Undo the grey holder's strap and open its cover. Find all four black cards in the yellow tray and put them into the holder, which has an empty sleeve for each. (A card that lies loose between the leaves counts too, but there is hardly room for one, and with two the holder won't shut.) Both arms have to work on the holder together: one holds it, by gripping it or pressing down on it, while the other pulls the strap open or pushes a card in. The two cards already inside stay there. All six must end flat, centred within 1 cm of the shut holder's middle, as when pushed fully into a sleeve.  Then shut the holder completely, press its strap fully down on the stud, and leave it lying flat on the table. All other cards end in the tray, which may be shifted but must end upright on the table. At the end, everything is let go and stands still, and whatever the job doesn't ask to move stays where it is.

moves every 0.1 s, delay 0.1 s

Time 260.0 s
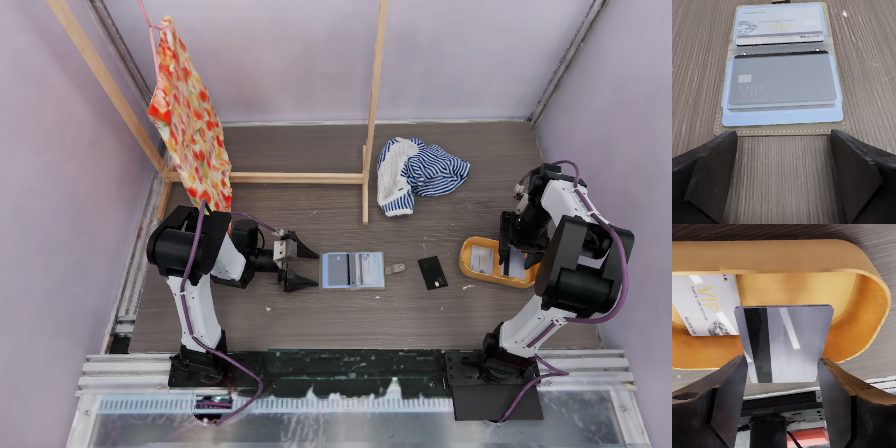C560 R600725358502600497597497476053 L483735357599517502501503400071

R505496508502497501490 L499503500
R502494508502496501490 L499503500
R501493507502496501490 L499503500
R501493507502496501490 L499503500
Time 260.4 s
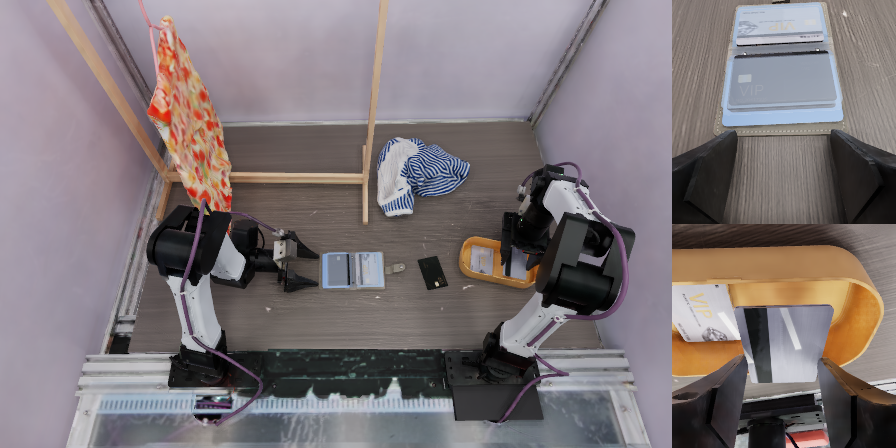C560 R601726358502600496597497475053 L483735357599517502501503400071

R501493507503496501490 L499503500
R501493506502497501490 L499503500
R500495504 L499503500
R499496502 L499503500
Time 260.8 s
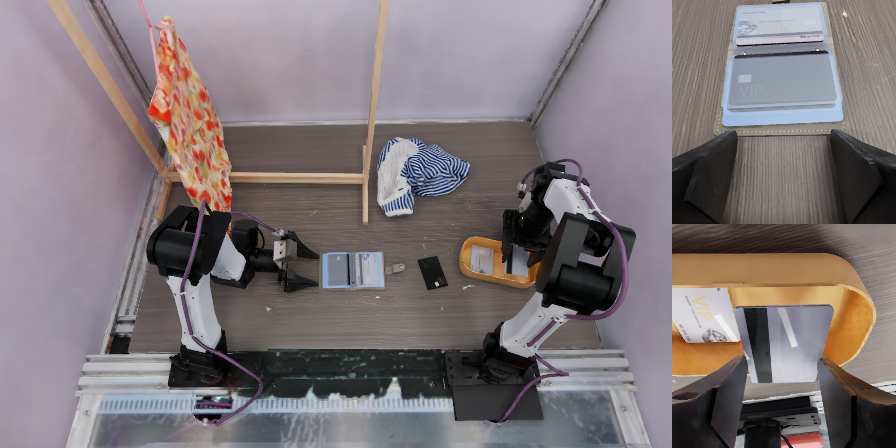C560 R602725359502600498597497477053 L483735357599517502501503400071

R498499499 L499503500
R497500497 L499503500
R497501497 L499503500
R498501497 L499503500
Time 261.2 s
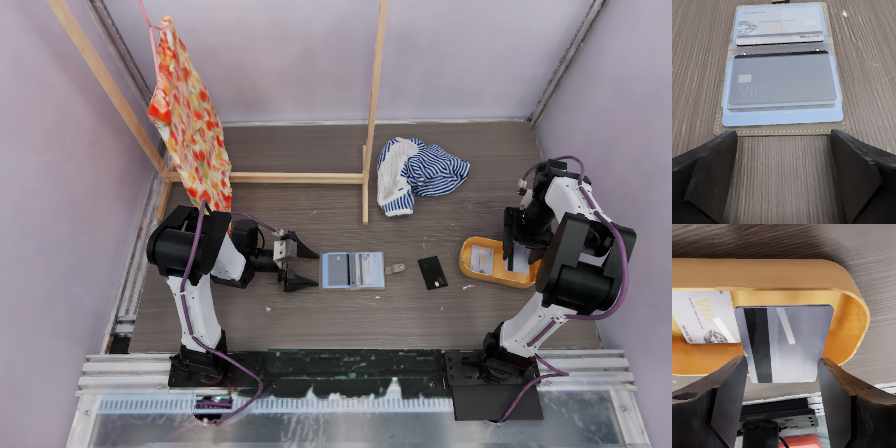C560 R603724360503600500598497479053 L483735357599517502501503400071

R499501498 L499503500
R499501498 L499503500
L499503500
L499503500
R498502496 L499503500
R496503493500502500490 L499503500
R495504491 L499503500
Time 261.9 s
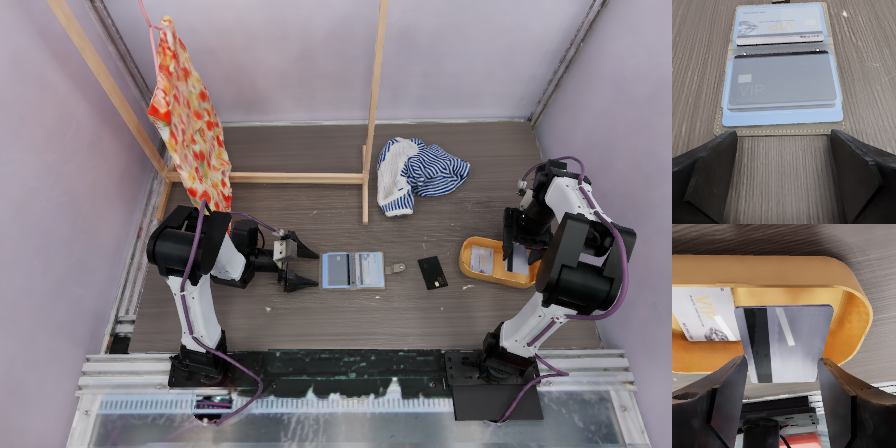C560 R602724360502600499598498479053 L483735357599517502501503400071

R495505490500503500490 L499503500
R496502494502503499490 L499503500
R498500498503503499490 L499503500
R499499501504502498490 L499503500
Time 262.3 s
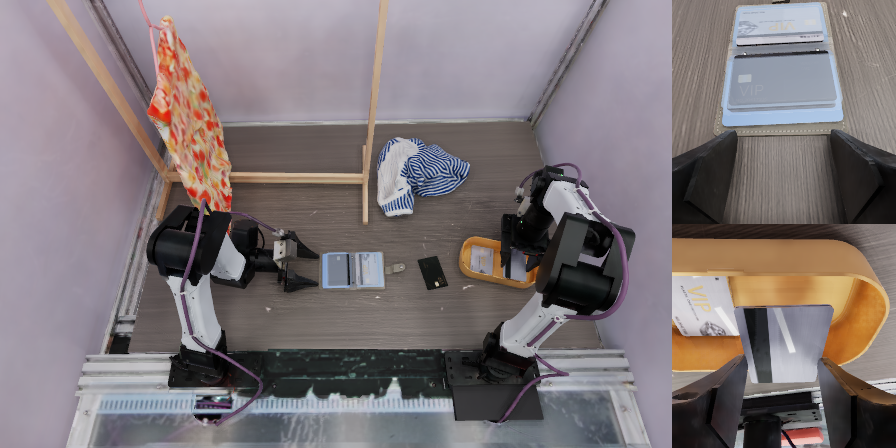C560 R601726356500600495598498478053 L483735357599517502501503400071

R500498503504502498490 L499503500
R500502503504502498490 L499503500
R499505503504502499490 L499503500
R499513503504502499490 L499503500
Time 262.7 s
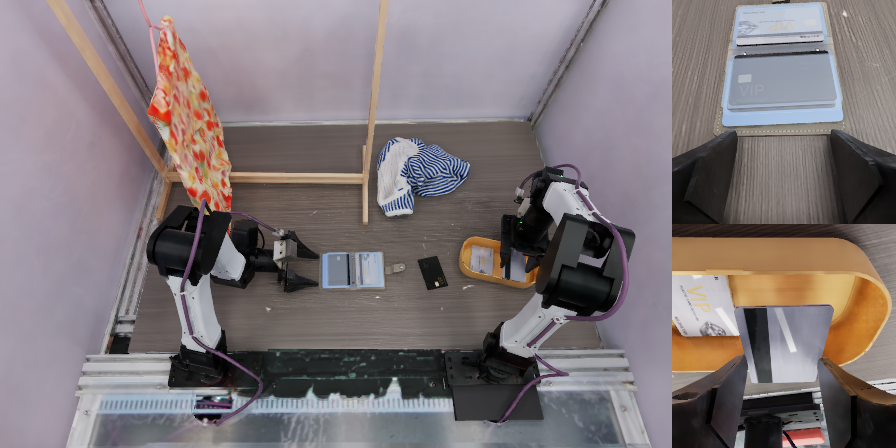C560 R601727356501600495597498477053 L483735357599517502501503400071

R499517503503502499490 L499503500
R500515504503501499490 L499503500
R500516506503501499490 L499503500
R500519506504501499490 L499503500
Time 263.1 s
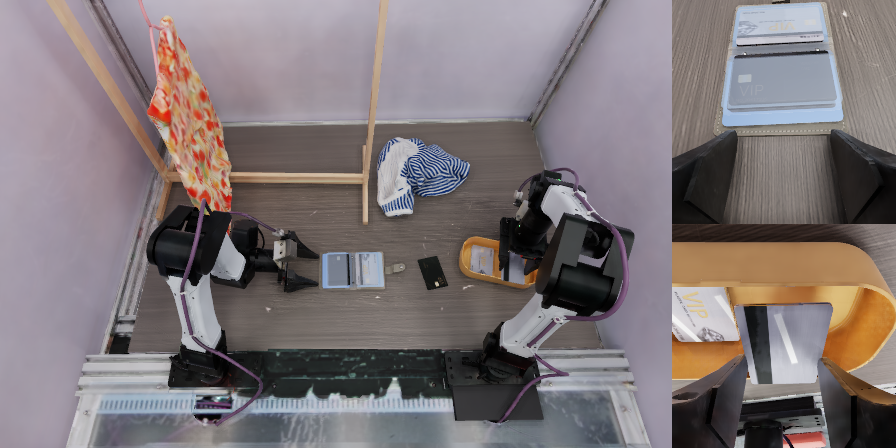C560 R601728355501600495597498477053 L483735357599517502501503400071

R501522506503501499490 L499503500
R501523507503502499490 L499503500
R501520507503501499490 L499503500
R501519507503501499490 L499503500
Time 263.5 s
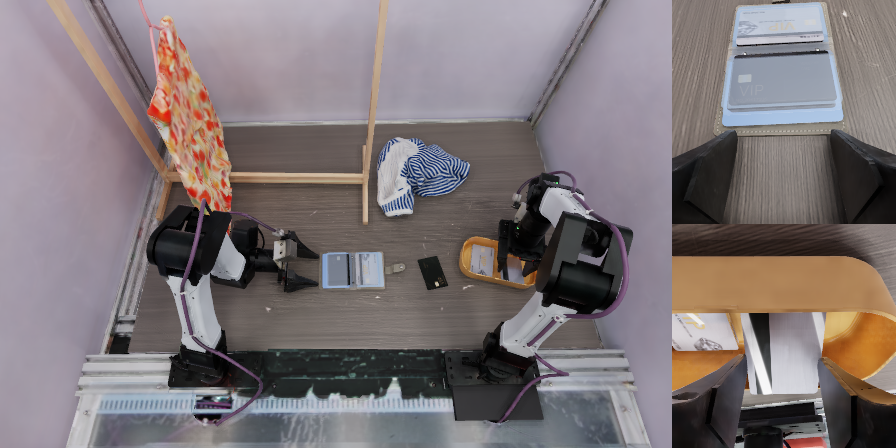C560 R601731355501600496597498477053 L483735357599517502501503400071

R501520506503501499490 L499503500
R500520504 L499503500
R500519504 L499503500
R500519504 L499503500
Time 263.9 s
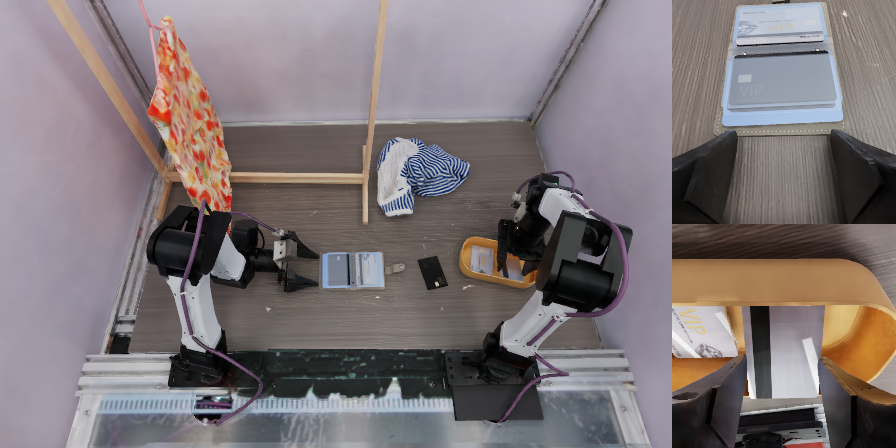C560 R601732356501600497597498477053 L483735357599517502501503400071

R500519504 L499503500
R500519504 L499503500
R500519504 L499503500
R500519504 L499503500
R500519504 L499503500
R500519504 L499503500
R500519504 L499503500
R500519504 L499503500
R500519504 L499503500
R500519504 L499503500
R500519504 L499503500
R500513503 L499503500
R500507502 L499503500
R500501502 L499503500
R501495501 L499503500
R501495501 L499503500
R501496501 L499503500
R502496507 L499503500
R504496512 L499503500
R504496512 L499503500
R503497510 L499503500
R501502505 L499503500
R501506503 L499503500
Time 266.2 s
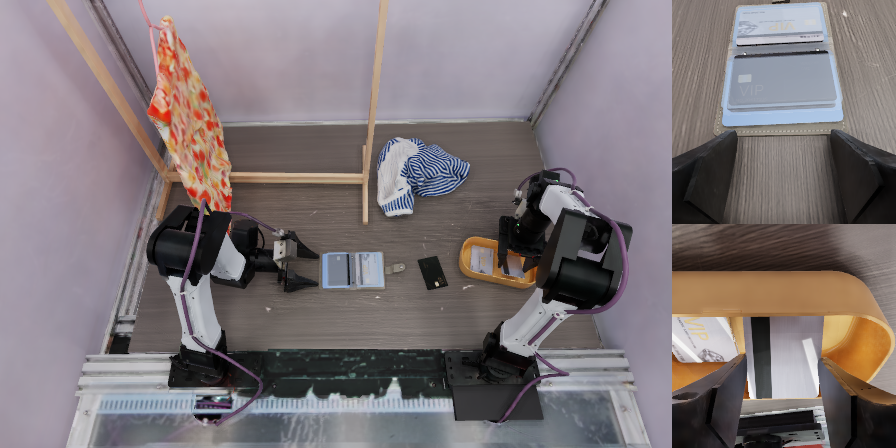C560 R602731358501600498597498477053 L483735357599517502501503400071

R501509503 L499503500
R500511502 L499503500
R500511502 L499503500
R500513502 L499503500
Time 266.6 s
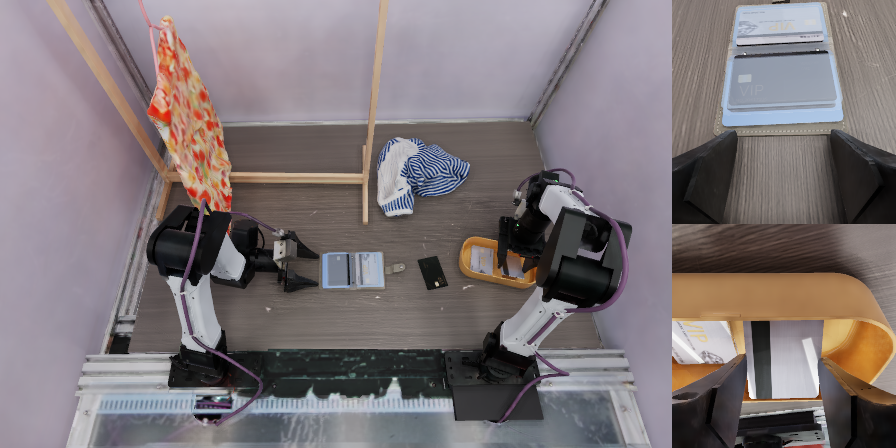C560 R602732358501600497597498477053 L483735357599517502501503400071

R500516502 L499503500
R500517502 L499503500
R500515503 L499503500
R501512503 L499503500
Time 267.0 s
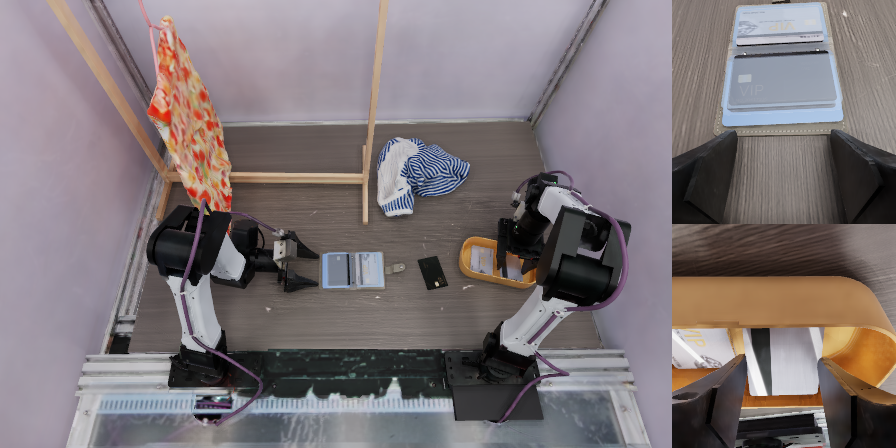C560 R601734358501600497597498477053 L483735357599517502501503400071

R501509504 L499503500
R501508504 L499503500
R501508503 L499503500
R500508502 L499503500
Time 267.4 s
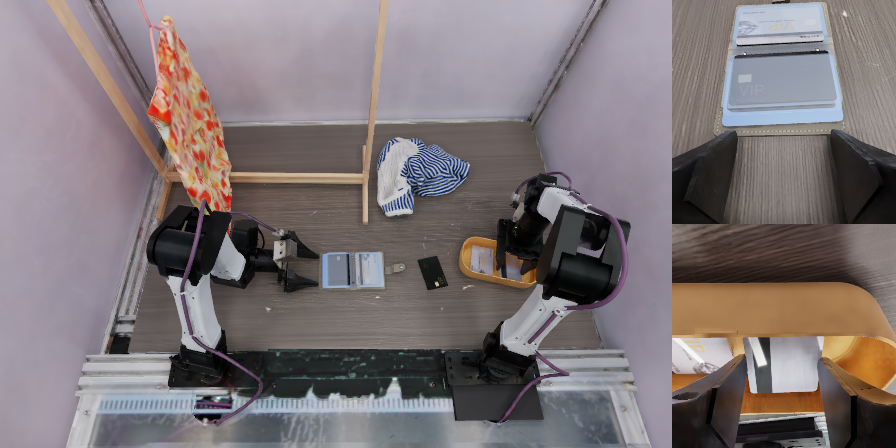C560 R601735358501600497597498477053 L483735357599517502501503400071

R500507502 L499503500
R500505502 L499503500
R500503502 L499503500
L499503500
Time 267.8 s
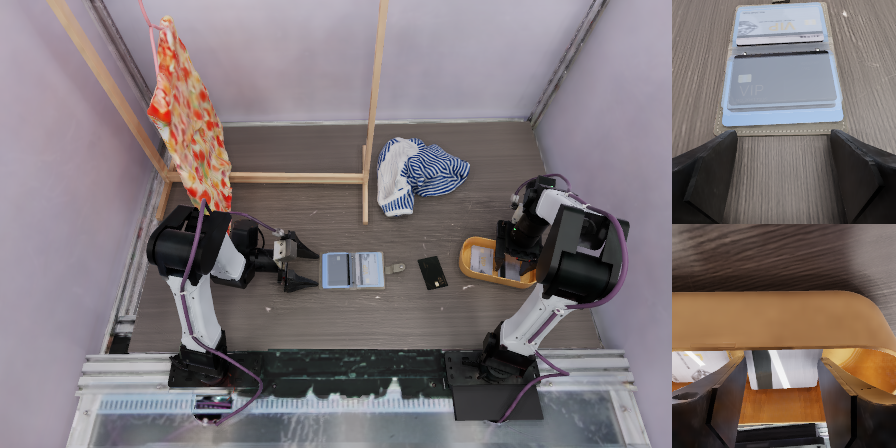C560 R601737358501600498597498477053 L483735357599517502501503400071

L499503500
L499503500
R500498499 L499503500
R500498499 L499503500
R500498499 L499503500
R500498499 L499503500
R500498499 L499503500
L499503500
L499503500
R500498499500500500514 L499503500
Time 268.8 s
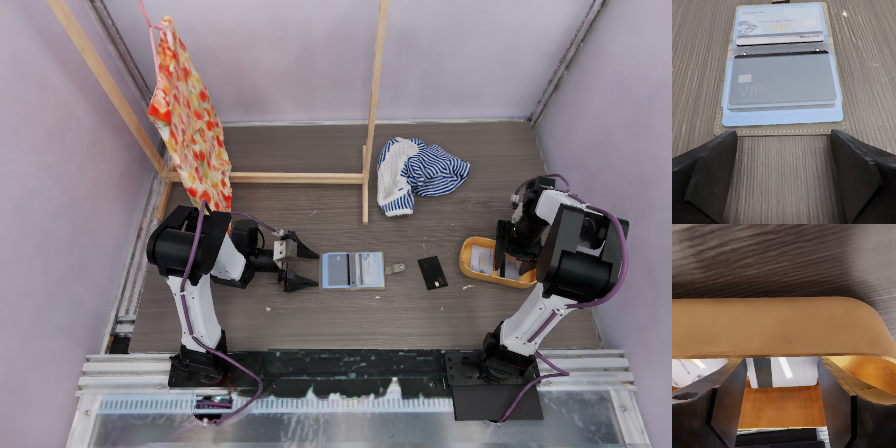C560 R602737359502600499597498476053 L483735357599517502501503400071

R500498499500500500509 L499503500
R500498500500500500507 L499503500
L499503500
L499503500
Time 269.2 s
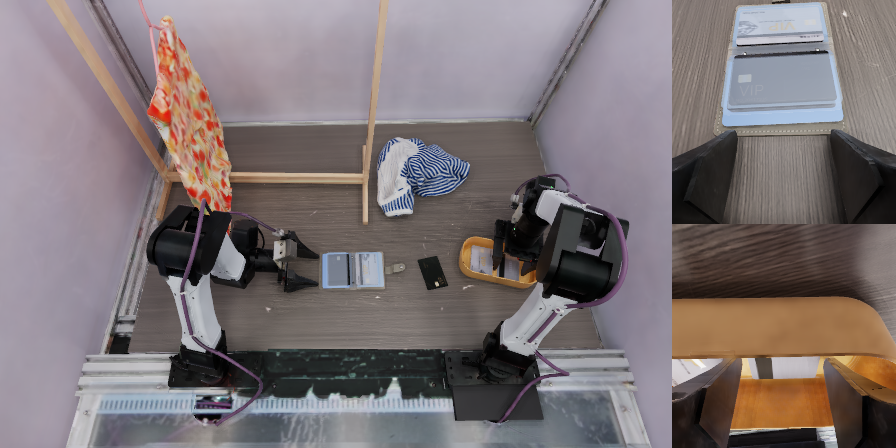C560 R602737359502600499597498476062 L483735357599517502501503400071

L499503500
L499503500
R500493501 L499503500
R500487502 L499503500
R501477502 L499503500
R502467505 L499503500
R499460505 L499503500
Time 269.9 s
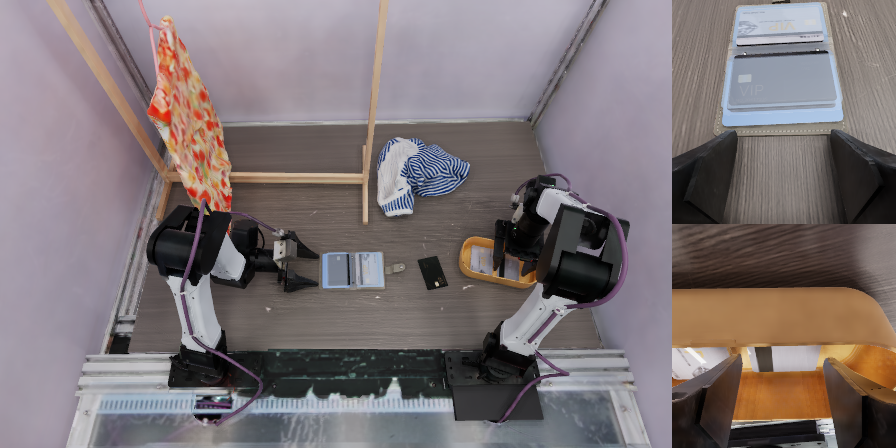C560 R601736358501600497597498476062 L483735357599517502501503400071

R494458502 L499503500
R481465498 L499503500
R468472495 L499503500
R456482495 L499503500
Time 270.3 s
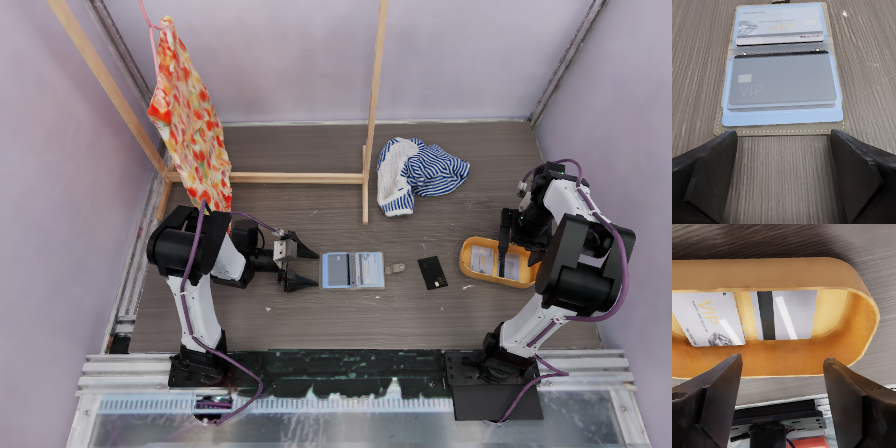C560 R601725360502600500597498475062 L483735357599517502501503400071

R452489496 L499503500
R454494497 L499503500
R454499495499504501500 L499503500
R453502493499504501500 L499503500
